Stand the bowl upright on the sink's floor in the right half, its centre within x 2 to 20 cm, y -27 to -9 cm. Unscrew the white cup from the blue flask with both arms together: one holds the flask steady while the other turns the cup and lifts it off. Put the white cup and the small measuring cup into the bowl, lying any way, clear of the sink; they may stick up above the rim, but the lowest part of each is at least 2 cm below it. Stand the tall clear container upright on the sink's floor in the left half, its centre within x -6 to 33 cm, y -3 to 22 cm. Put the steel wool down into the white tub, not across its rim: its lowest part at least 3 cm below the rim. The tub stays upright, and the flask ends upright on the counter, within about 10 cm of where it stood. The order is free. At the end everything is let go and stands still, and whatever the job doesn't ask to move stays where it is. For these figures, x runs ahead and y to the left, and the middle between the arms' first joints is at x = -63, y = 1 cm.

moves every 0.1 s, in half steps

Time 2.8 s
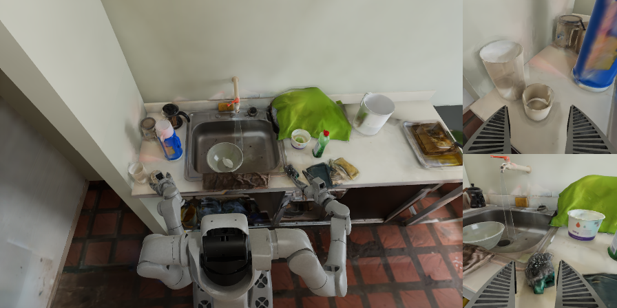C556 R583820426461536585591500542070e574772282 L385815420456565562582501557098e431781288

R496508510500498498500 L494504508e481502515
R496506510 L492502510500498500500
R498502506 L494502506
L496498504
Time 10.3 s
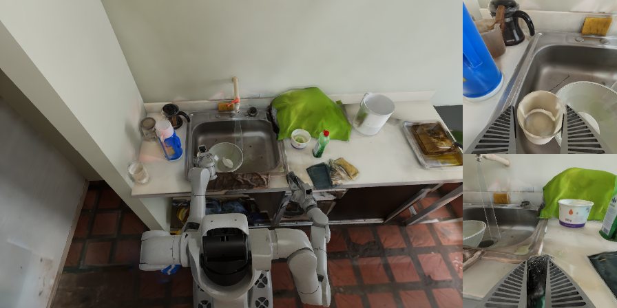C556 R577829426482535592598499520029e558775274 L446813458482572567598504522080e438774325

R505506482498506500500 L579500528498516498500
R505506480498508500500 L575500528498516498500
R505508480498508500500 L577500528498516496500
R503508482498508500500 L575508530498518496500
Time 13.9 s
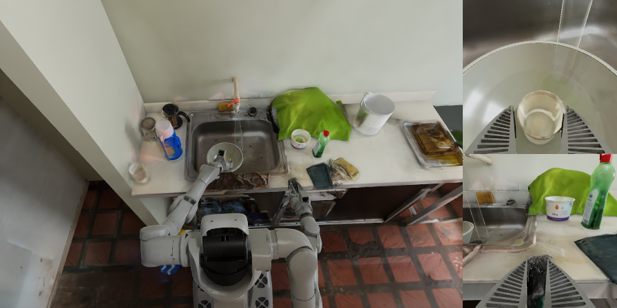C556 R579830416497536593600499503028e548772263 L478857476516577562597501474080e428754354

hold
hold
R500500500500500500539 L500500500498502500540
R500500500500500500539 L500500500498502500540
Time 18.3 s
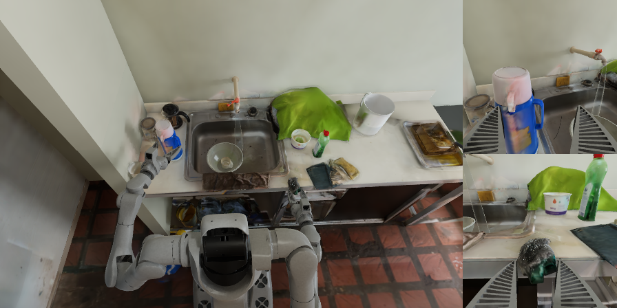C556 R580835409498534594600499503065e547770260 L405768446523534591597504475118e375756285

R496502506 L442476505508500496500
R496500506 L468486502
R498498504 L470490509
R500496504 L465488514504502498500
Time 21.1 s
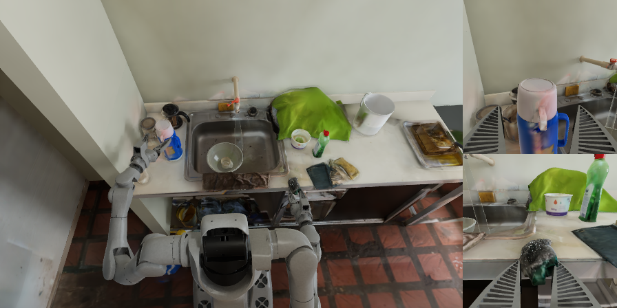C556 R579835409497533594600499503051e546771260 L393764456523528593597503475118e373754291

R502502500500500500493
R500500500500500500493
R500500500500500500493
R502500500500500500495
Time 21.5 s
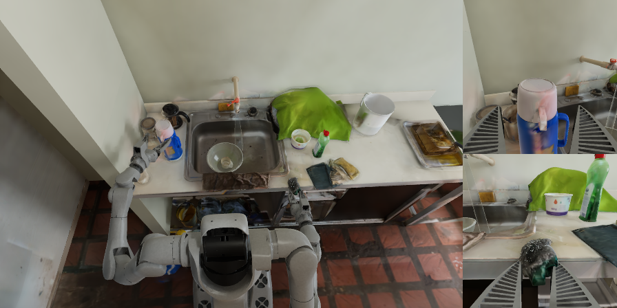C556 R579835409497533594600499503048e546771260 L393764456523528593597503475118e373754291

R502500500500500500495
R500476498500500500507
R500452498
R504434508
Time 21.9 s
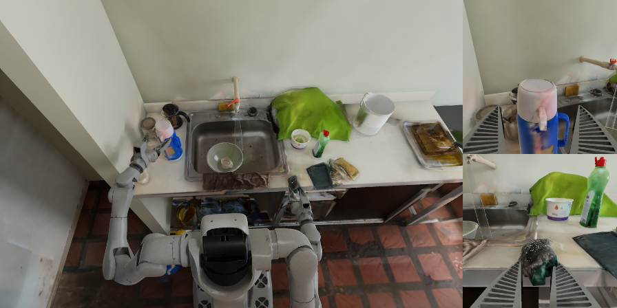C556 R578829410497533594600499504048e547770259 L393764456523528593597503475118e373754291

R503428520
R501454514
R502486502
R504502496
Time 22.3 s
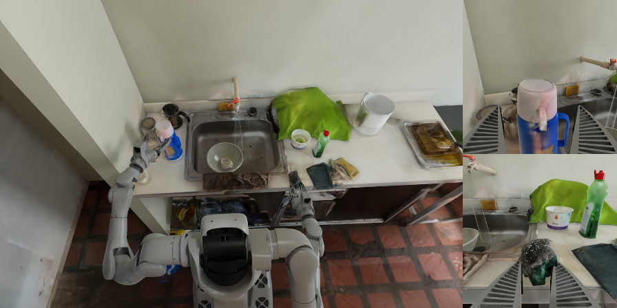C556 R578821413496533594600499504048e548769258 L393764456523528593597503475118e373754291

R504500498
R504500498
R504500498
hold
R505482518498502502500 L500502506
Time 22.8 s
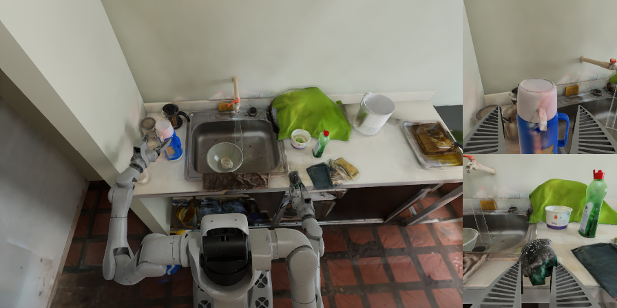C556 R579821413497534594600500503048e549769258 L393764456524528593597503475118e373754291

R510462539 L501504512
R509448555498502500500 L499506514
R507448556 L499504514
R507448558498500500500 L499504514
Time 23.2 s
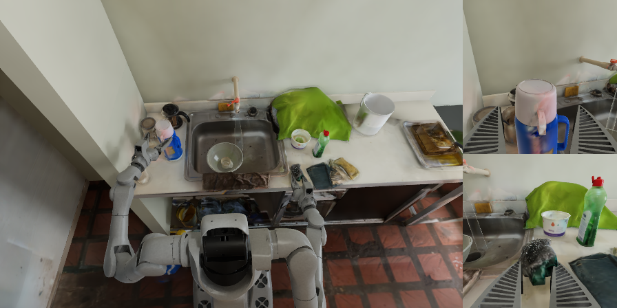C556 R581813421498536593600500502048e552772264 L394765459524527593597503474118e373754294

R509450561496502500500 L497504514
R509452563496502500500 L495506514
R509454565496502502500 L495506514
R513460567494504502500 L497504514
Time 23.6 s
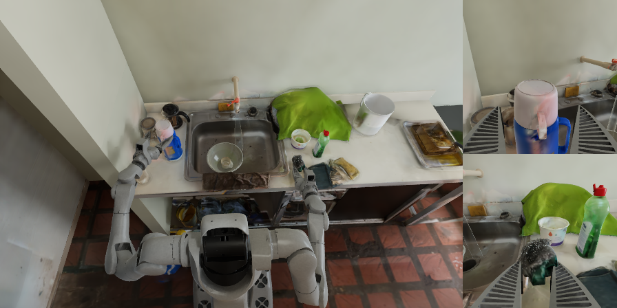C556 R583806432500541591600501500048e557776277 L395766461524527593597503474118e373754296

R513460571494504500500 L497504516
R512464573492504500500 L495504516
R510470575492504502500 L495504514
R510476577490504502500 L495504514
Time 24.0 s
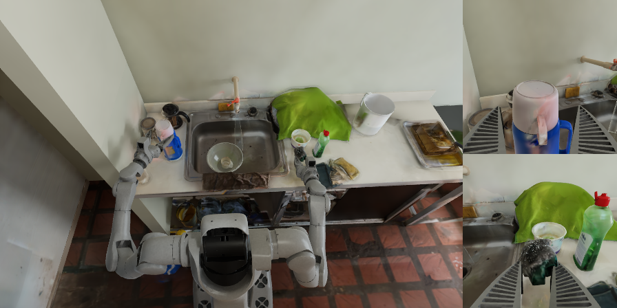C556 R586802445503547588600501496048e561778296 L395766464524527593597503474118e373754299

R510480575490504502500 L495506516
R512482575490504502500 L495506516
R512484577490506502500 L495504514
R512484577490506502500 L495504514
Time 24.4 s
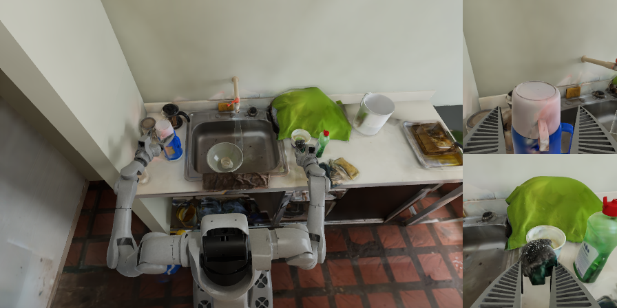C556 R589801459505555583600502493048e563776317 L396767467524527593597503474118e374754301

R514484577488506501500 L497506514
R518486575488506499500 L497506516
R520482575490506500500e509454599 L495506516
R520488573488508499500 L495504514
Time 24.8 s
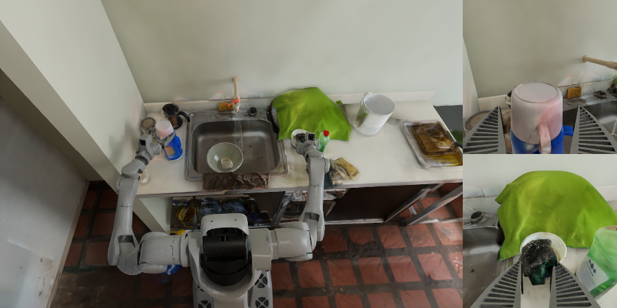C556 R591801472508563578599501488048e563769336 L396768469524528593597503474118e374754304

R518494573484508501500 L497504514
R510492547490504502500 L498504510
R512502533488508499500 L496504508
R511526527482510499500 L496506508
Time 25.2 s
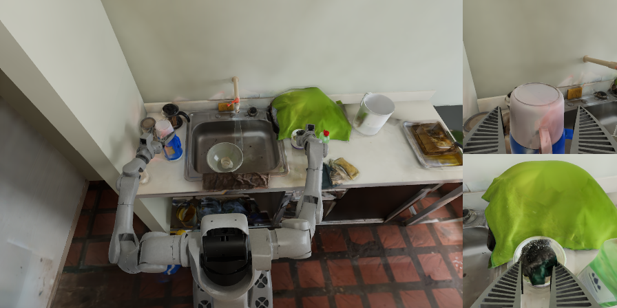C556 R594803481511571570599501483047e562760350 L396768471524527593597503474118e374754306

R503524528484508501500e491448560 L498506510
R503506520492504502500e502466534 L498504506
R505506512494504502500 L496502504
R504512510492504500500 L496504504
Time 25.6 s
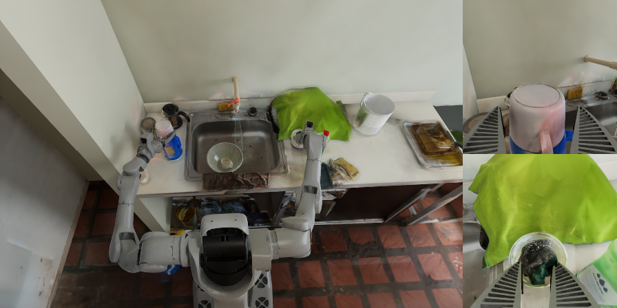C556 R594807483513576563598500480047e561753358 L396768472524527593597503474118e374754307

R498514510492504500500 L498506506
R502510510494504500500 L498506504
R502508508494502500500 L496504504
R504504508 L496504504
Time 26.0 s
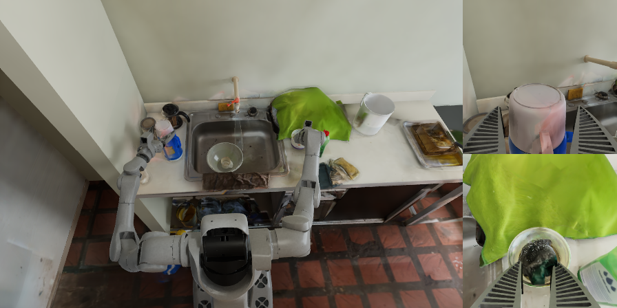C556 R594811484513580559598500478047e559749362 L397768473524527593597503474118e374754307

R504502508496502498500e506484510 L496504504
R504506506 L496504502
R508502506496504500500 L498504502
R502502506 L498504502
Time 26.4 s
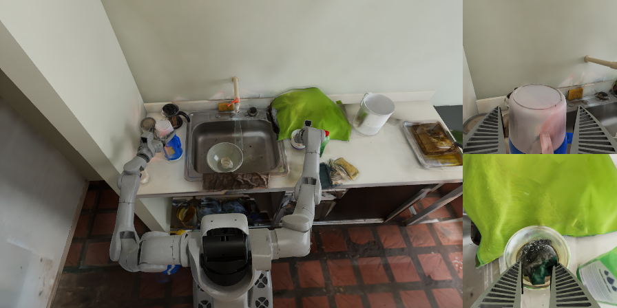C556 R594813484514582556597499476047e560746364 L397768473524527593597503474118e375754308

R498494508 L496506502
R502494506 L496504500
R502496504
R502496504
R502496504
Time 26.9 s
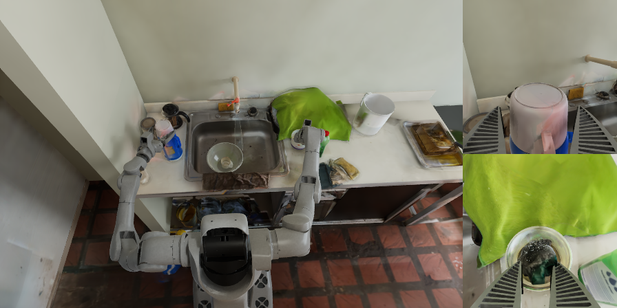C556 R594812484514582556597499476047e559745365 L396769474524528593597503475118e375754308

R504496504
hold
hold
hold
hold
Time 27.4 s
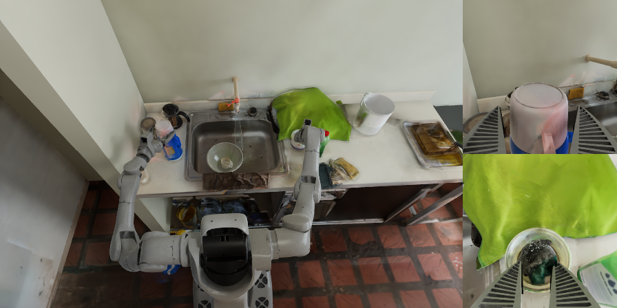C556 R594812485515581556597499476047e559745365 L396769474523528593597503475118e375754308

R500500500500500500514 L500500500500500500491
R500500500500500500513 L500500500500500500491
R500500500500500500509 L500500500500500500483
L500500500500500500483
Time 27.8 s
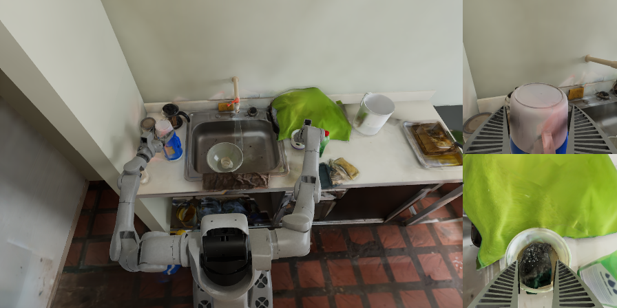C556 R594812485515581556597499476059e559745365 L396769474523528593597503475100e375754308

L500500500500500500483
L500500500500500500483
L500500500500500500483
L500500500500500500491
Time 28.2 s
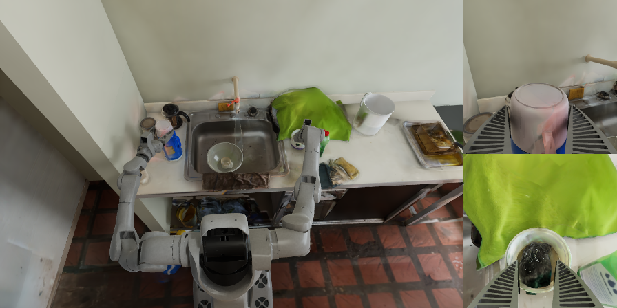C556 R594812485515581556597499476059e559746364 L396769474523528593597503475097e374754308

L500500500500500500491
R493474488510494500500 L500500500500506500491
R485448473518488499500 L502500500500512500490
R476454455518486499500 L500500500500514500490
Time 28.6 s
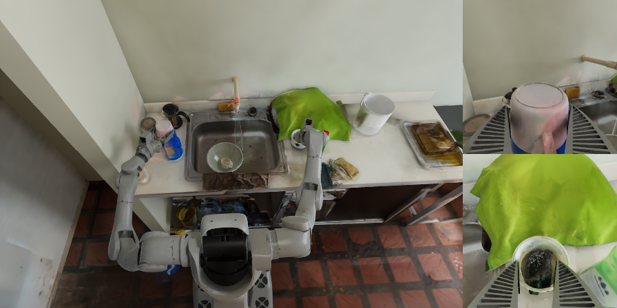C556 R593803483513576564598500481059e562752358 L397769473528527592595503470097e373752309

R466462452516484499500 L498500502500514500490
R454474452516484499500 L496500502498514500490
R452482452514488499500 L496500502498514500490
R440494455512488499500 L498500500500514500490
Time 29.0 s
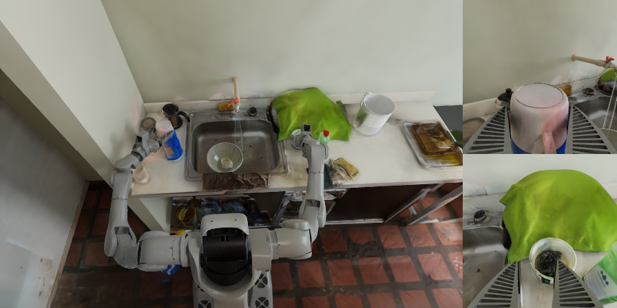C556 R584796475507567574600501490059e565763344 L396769473538528588592503460097e371748311

R430502457512488501500e508544424 L498500500500512500490
R430502459514490501500e512540420 L498500502500512500490
R442502459512492499500 L500500502500514502490
R436502459512490499500 L498500500500508502490
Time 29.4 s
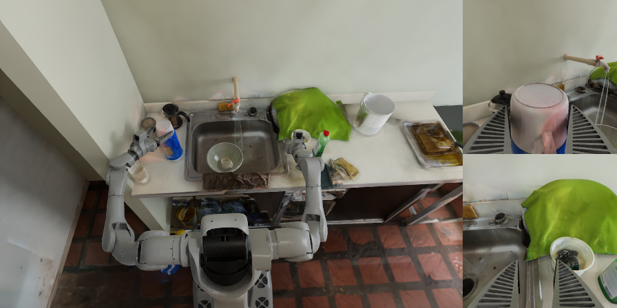C556 R571794469502559581600501497059e566771330 L397769473545528585588503453097e370745314

R430502461512488501500
R428504460512488501500
R430504463512490501500e514516427
R430504464510490500500e517510433
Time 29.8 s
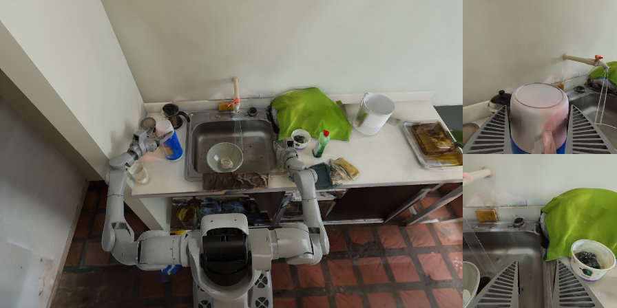C556 R557793462495551586600501505059e566775317 L397769473545528585588503452097e370745315

R432504465510488500500
R430502466510488500500
R431504469508488500500
R429504472508488502500
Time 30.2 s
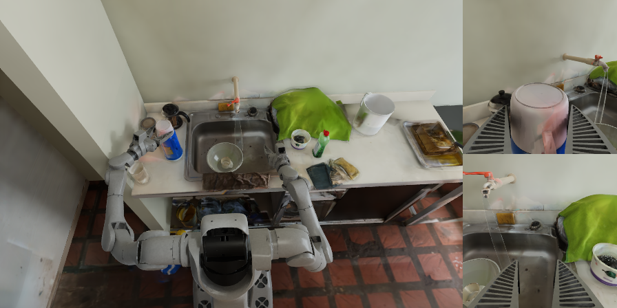C556 R543792457488545589599501513059e568776307 L396769473545528585588503452097e370745315

R431502477508488502500
R429504476508486502500
R429504478508486502500
R431506481506486502500
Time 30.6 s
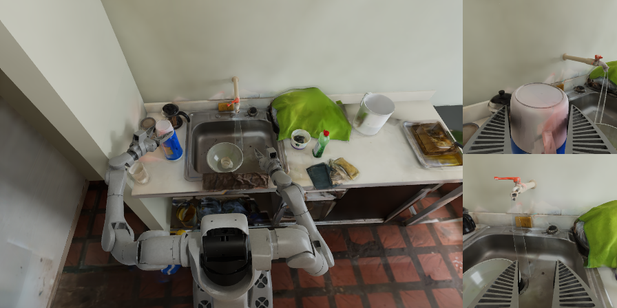C556 R528793453478539589597502523059e568777301 L396769473545528585588503452097e370745315

R429504482506486502500
R429504486506488502500e489504489
R431506487504488502500e486504493
R430506489504486504500
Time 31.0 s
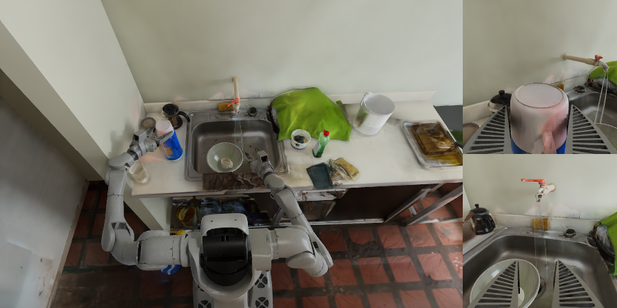C556 R513793450469535588595502532059e566777299 L396769473545528585588503452097e370745315

R430502491506486504500
R430502493506486502500
R430502493504486502500
R432500493504486502500
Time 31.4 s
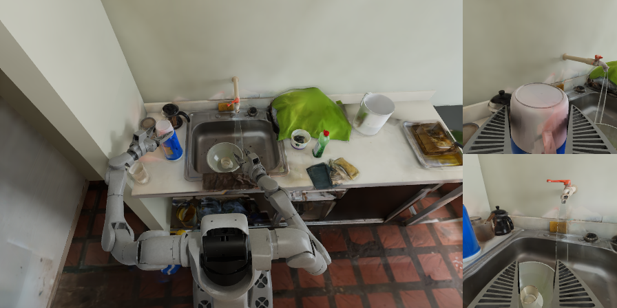C556 R498794448459532586591503542059e565778300 L396769473545528585588503452097e370745315

R432500493506488502500
R432500495506488504500
R430500495506486504500
R430500495506486502500
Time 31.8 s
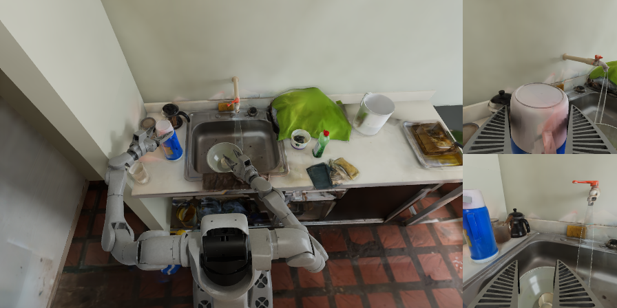C556 R484795446450527582586503551059e563778302 L396769473545528585588503452097e370745315

R430500495506486502500
R430498495506488504500e473506513
R430498495506488504500e471506513
R428500492504486504500
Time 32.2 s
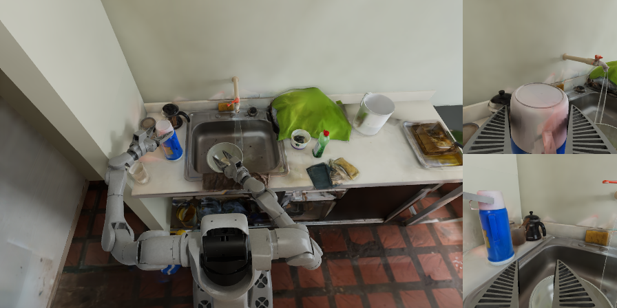C556 R469796444442523578580503560059e559779304 L396769473545528585588503452097e370745315

R430500495504486504500
R432498497506488502500
R430498497506488502500
R430498501506488504500
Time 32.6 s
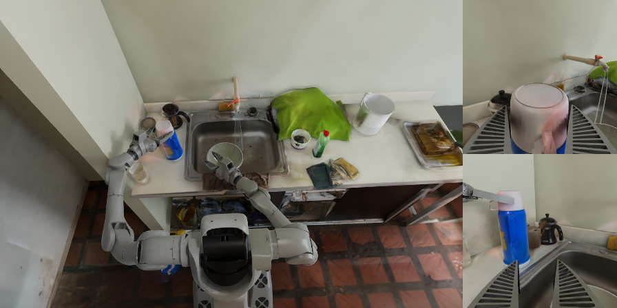C556 R454796443434520572574502567059e554780309 L396769473545528585588503452097e370745315

R430500507504488504500
R429500513504488502500
R429498517506490502500
R431500521504492502500e446496535
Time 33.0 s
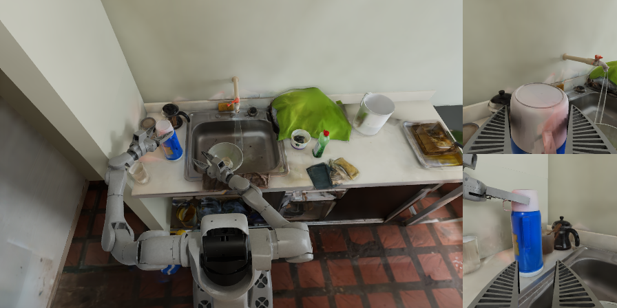C556 R440798445428517567568501573059e547779316 L396769473545528585588503452097e370745315

R431502525504492504500e442492537
R431500529502492504500
R432502535502494502500
R436500541504496502500
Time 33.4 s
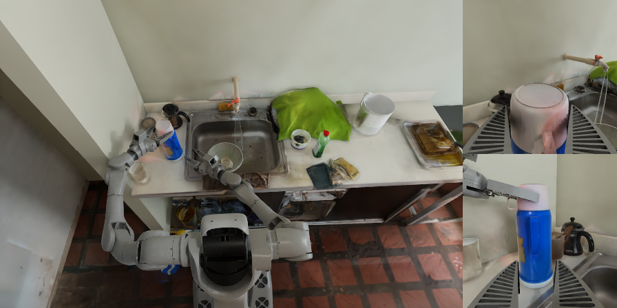C556 R426800450424515564565501576059e536777324 L396769473545528585588503452097e370745315

R436502543502496502500
R461498528
R467494524
R465502526502498500500
